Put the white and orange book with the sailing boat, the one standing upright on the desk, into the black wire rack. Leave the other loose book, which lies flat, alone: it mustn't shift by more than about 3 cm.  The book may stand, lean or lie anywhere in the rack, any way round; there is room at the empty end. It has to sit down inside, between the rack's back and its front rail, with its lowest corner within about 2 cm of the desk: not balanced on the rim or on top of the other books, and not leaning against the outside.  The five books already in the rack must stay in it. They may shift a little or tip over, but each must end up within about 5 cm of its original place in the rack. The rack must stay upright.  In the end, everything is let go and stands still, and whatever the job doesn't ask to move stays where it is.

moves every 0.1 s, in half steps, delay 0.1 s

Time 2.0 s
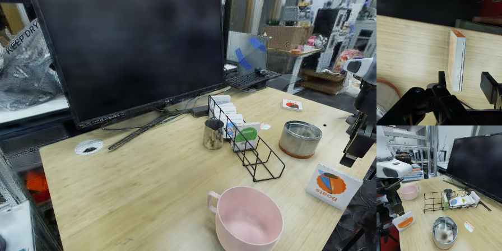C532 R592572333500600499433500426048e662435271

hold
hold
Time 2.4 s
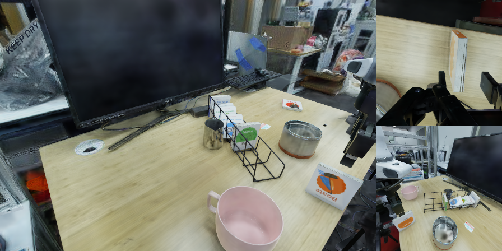C532 R592572334500600499433500426048e662435271

hold
hold
hold
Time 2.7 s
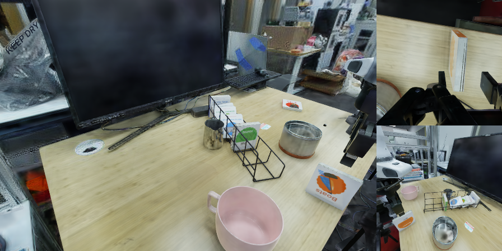C532 R592571334500600500433500426048e663435270

hold
hold
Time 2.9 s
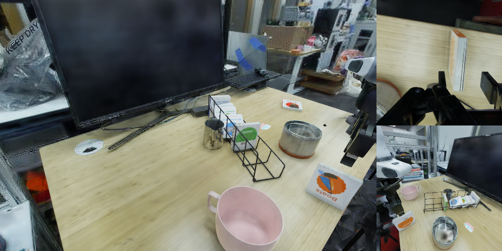C532 R592571333500600500433500426048e663435270

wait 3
R498508500
R498514500
R496534499
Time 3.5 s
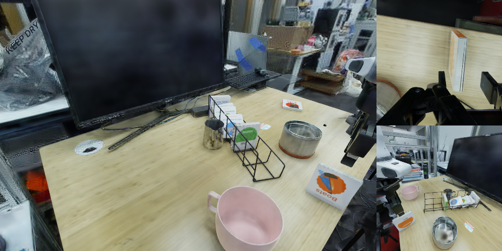C532 R592571333500600500433500426048e663435270

R494552499
R492568498
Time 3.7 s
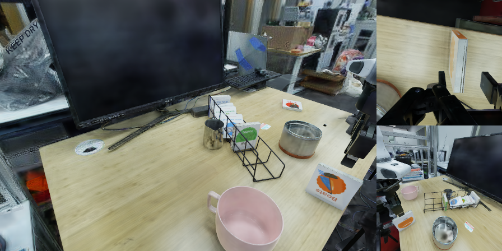C532 R592573333499600500433500426048e662435271

R492576498
R492578500
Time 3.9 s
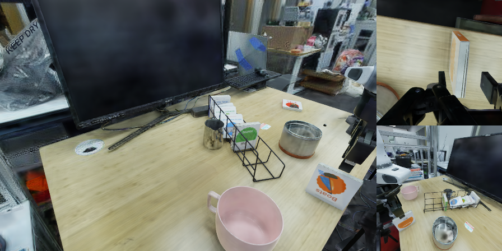C532 R593576333499600501433500426048e659435273

R492578500
R491566502
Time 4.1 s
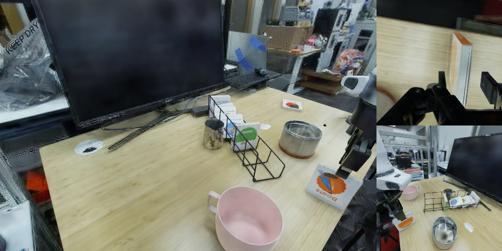C532 R593581333499600501433500425048e655434277

R491556502
R491538502
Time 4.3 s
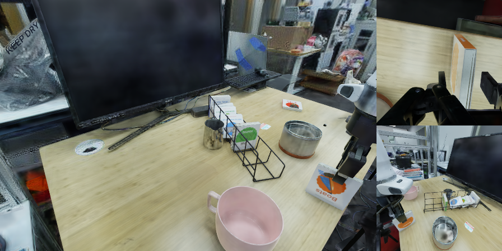C532 R593585333499600501434500425048e651434280

R489526502
R489516504498502500460
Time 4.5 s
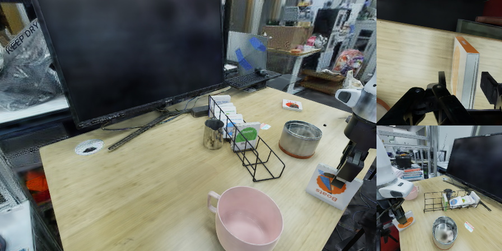C532 R593588333500600500434500425048e648435283

R488512506498502500460
R488510506498504500460
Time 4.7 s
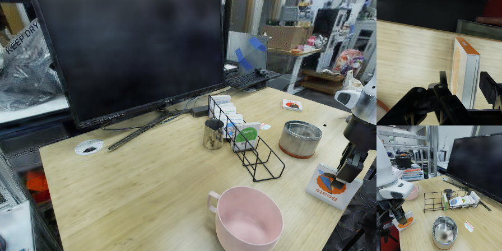C532 R593588332500600500434500425040e648435283

R488510506498504500464
R489510504498504500474
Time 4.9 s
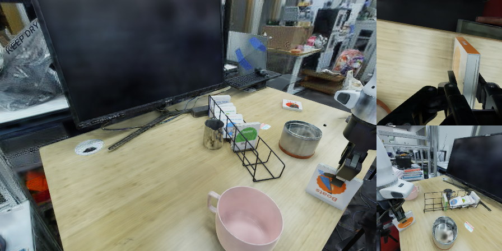C532 R593588333500600500434500425022e647435283

R491510502498504500482
R494510499498504500483
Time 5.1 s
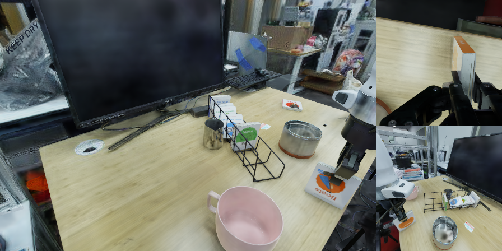C532 R592588333500600500434500425017e647435284

R496508499498504500483
R497508497
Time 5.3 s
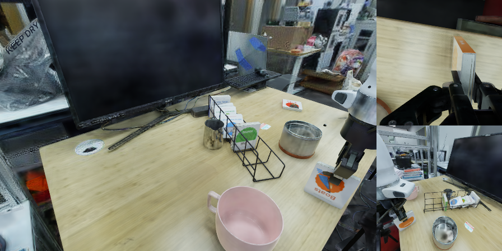C532 R592588333500600500433500426017e647435284

R497508497
R499500498
R499490498
R499460498
R499432498
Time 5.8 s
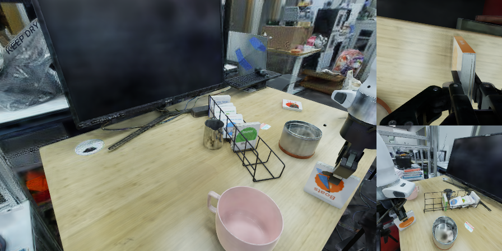C532 R592588333500600500433500426017e647435284

R499392496500510500490
R501358496504518501490
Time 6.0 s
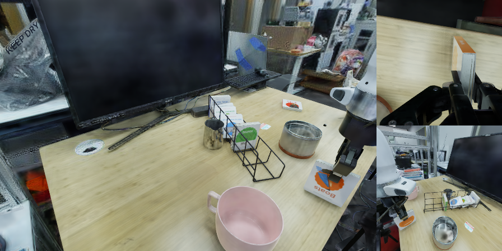C532 R591585334501600499433500426017e649435282

R493340503505528503490
R488332509509536504490
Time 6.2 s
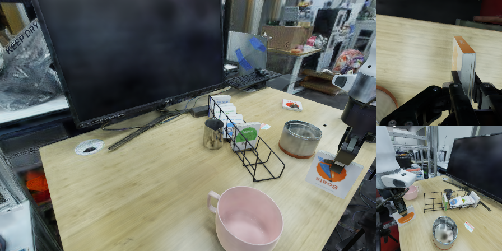C532 R590577335501600499430500429017e655435277

R466356533509542504490
R447384553510546502490
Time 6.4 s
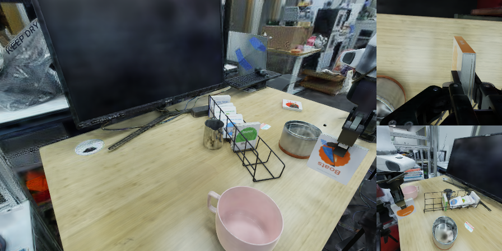C532 R587565336499600501424499435017e662435270

R428432572508550502490
R413470584504552499490
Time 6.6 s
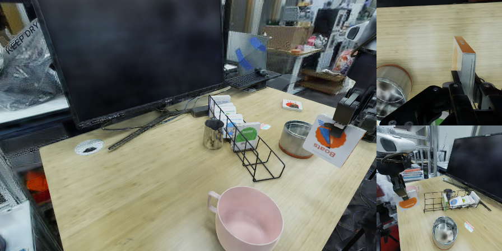C532 R582556341496600504418499443017e664436268

R403502590500550498490
R393522598501546496490
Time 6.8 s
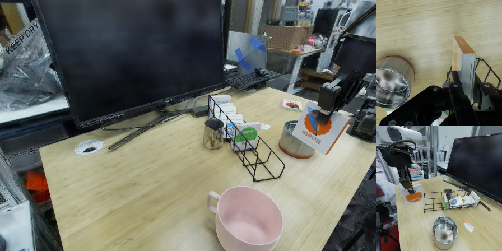C532 R576553346495600506411499454017e659435271

R398528593501538496490
R408528587503530497490
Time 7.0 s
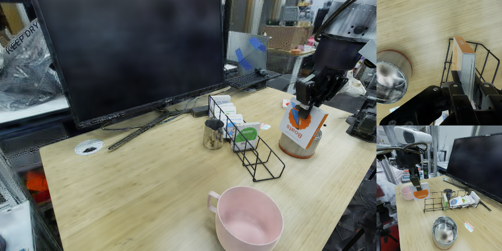C532 R569554352496600507407498464017e651435277

R433520569503522497490
R453510551503516497490
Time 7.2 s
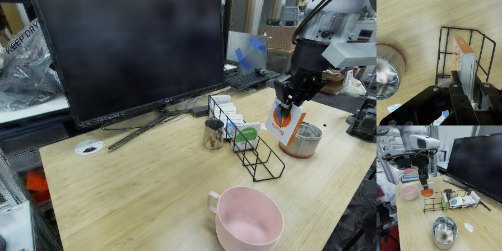C532 R562556358496600507404498471017e644435284

R476500531503510497490
R490494518505506497490
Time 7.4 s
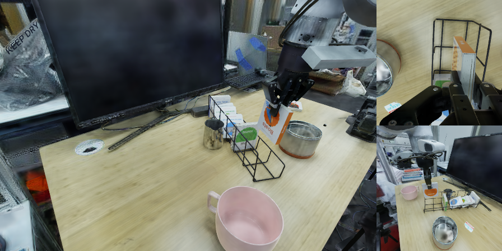C532 R558558362496600506404498474017e640436289

R500490508505504495490
R505490503505502495490
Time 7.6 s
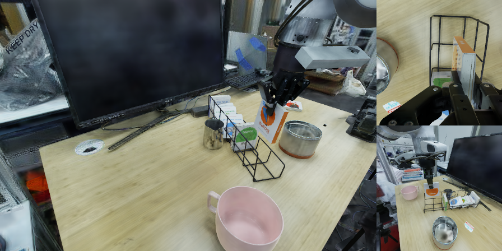C532 R557558363496600506403498475017e638437290

R506490501503502497490
R508492502
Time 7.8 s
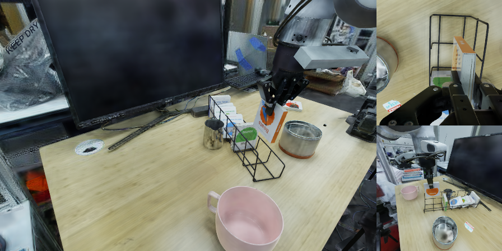C532 R556558363496600507403498475017e638437290

R508492502
R508492500
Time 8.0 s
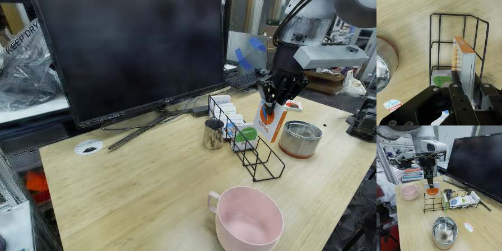C532 R556558363497600507403499475017e638437290

R507494497
R505494497
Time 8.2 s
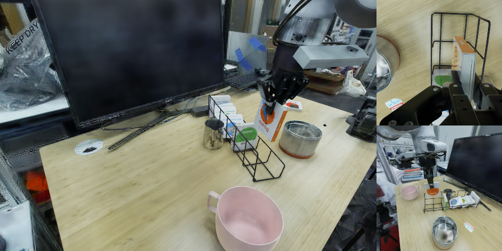C532 R557558364497600508403499475017e638437290

R505494497
R503496497
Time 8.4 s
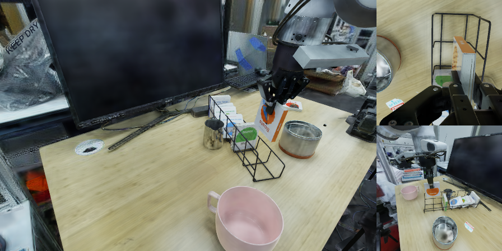C532 R557558364498600508403500476017e638437290

R503496497
hold
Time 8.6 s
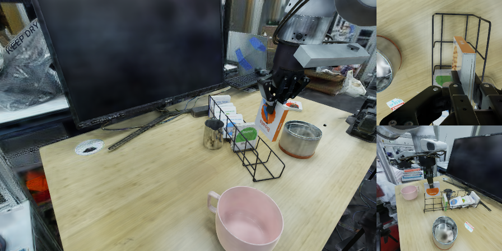C532 R557557363498600508403500476017e638436290

hold
hold
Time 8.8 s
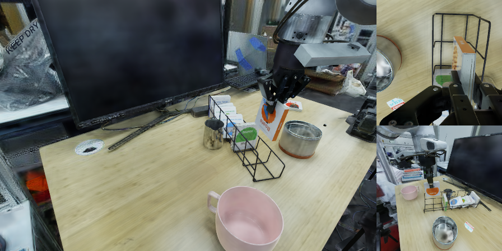C532 R557557363498600508403500476017e639436290

hold
hold
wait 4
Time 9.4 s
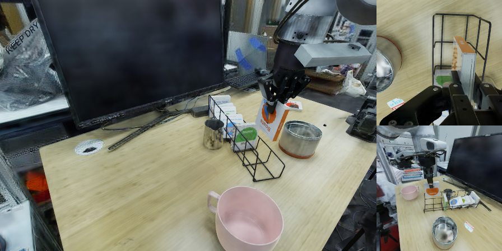C532 R557557363498600508403500476017e639436289

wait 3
R498508500
R498514500
R499534498
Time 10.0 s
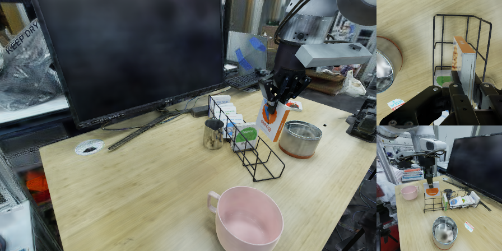C532 R558557363498600508403500476017e639436289

R499554498502502500490
R497578497
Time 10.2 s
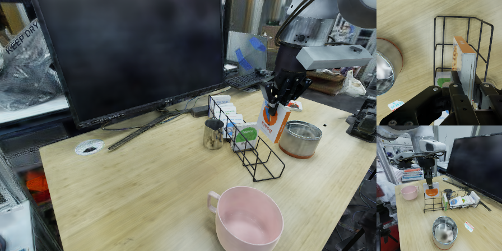C532 R558559362498600507403500476017e639436290

R494596499
R491606502
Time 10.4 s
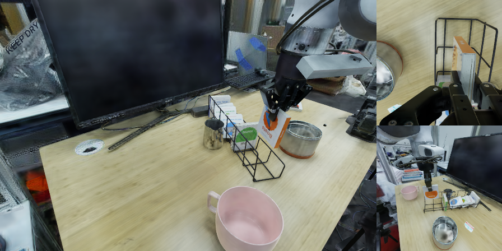C532 R559563362498600508403500476017e637437291

R488606506
R488600507
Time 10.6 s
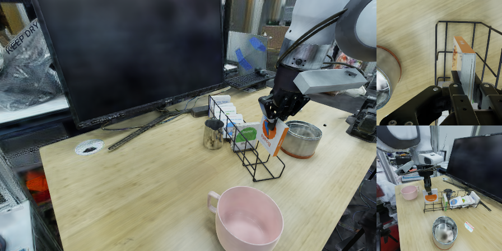C532 R560570361499600508403501476017e635438294

R488592509
R489578512
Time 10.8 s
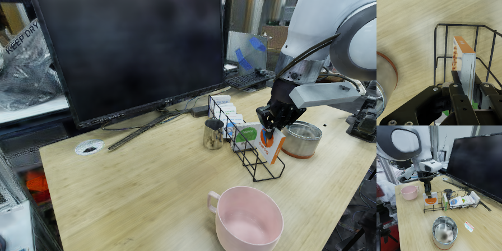C532 R559577360499600508403501476017e632439297

R489566512
R491552514
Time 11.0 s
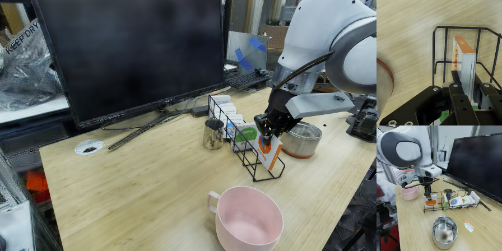C532 R559582360499600508403501476017e629441300

R491542514
R491530514
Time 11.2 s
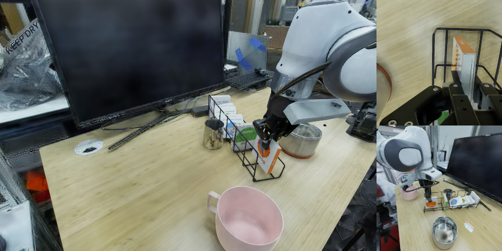C532 R559585360499600508403500476017e628442302

R491522514
R491516512
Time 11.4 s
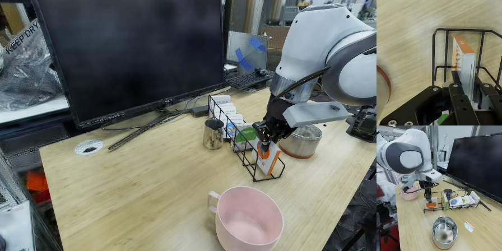C532 R559586360499600508403500476017e627442303

R491514512
R491512512
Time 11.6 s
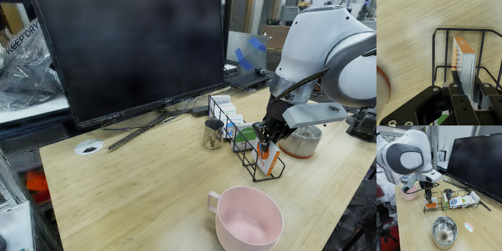C532 R559587361498600508403500476017e627443303

R492510508
R492506506
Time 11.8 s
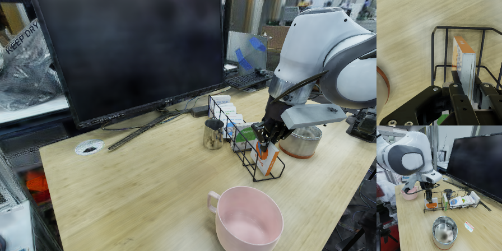C532 R559587361498600508403500476017e626443304

R497504503
R500504500
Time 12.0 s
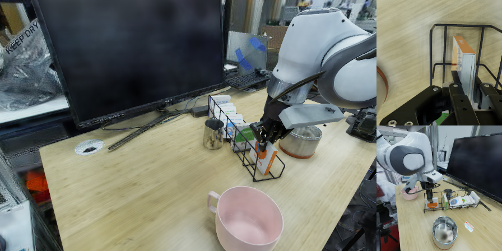C532 R558587362498600509403500477017e626443304

R500504500
R500504500500500500522
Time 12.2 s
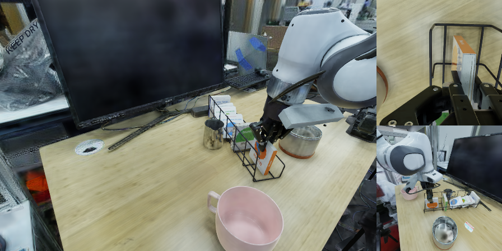C532 R558587362498600509403500477017e626443304

R500504500500500500522
R500494498500500500522
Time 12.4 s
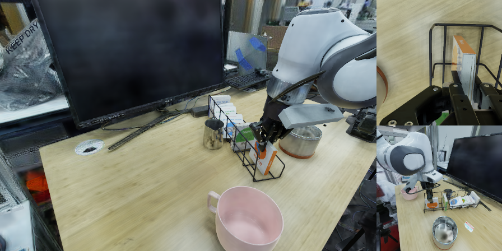C532 R558588362498600509403500477021e625444304

R500480500500500500514
R500450500500500500505
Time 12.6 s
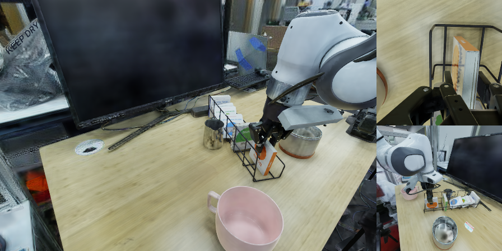C532 R558588362498600508403500477037e625444305

R502424499
R508396494
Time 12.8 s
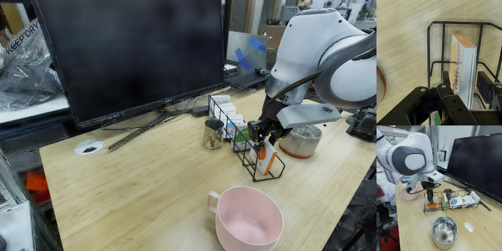C532 R557587363498600509403500477039e626444304

R509376488
R510368482
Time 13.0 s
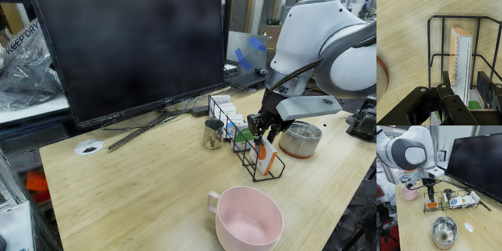C532 R557581364499600510403501478039e628442302

R511368478
R512394474496496501500
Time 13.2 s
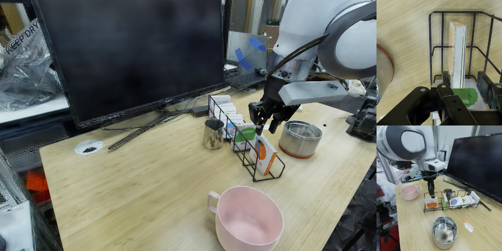C532 R556573365499599510402501478039e631440298

R512418474496496501500
R512448474494496501500
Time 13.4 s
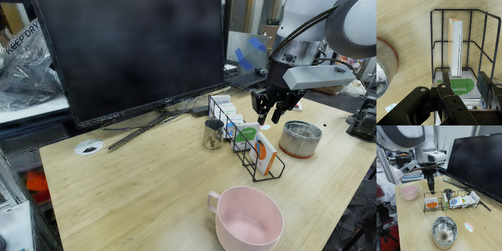C532 R557566365499599511402501479039e634438294

R510470474494496501500
R510480476494494501500
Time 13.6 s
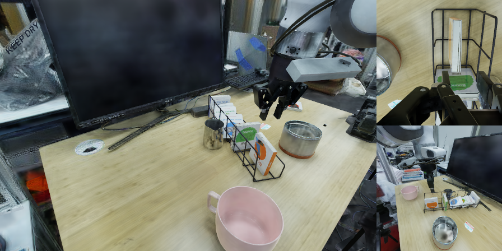C532 R557563365499599511402501479039e636437293

R507484477494494501500
R507484477494494501500
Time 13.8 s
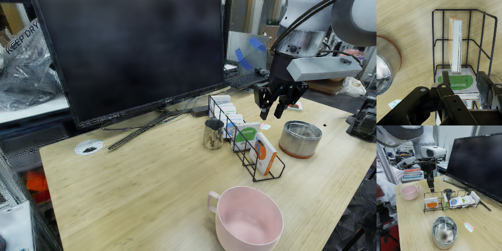C532 R557562365499599511402501479039e636437292

R507484477494496501500
R508484481496496501500
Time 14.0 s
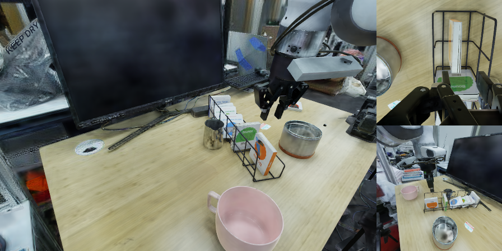C532 R557562364499599510402501478039e636437292

R507486487
R508492492
